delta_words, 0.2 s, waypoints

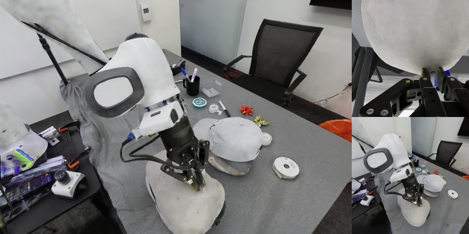R 31 400 204, 34 82 -46, 81 0 59, 17. Camera 617, -4 67 74, 100 6 0

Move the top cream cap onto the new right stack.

R up 27 close 16
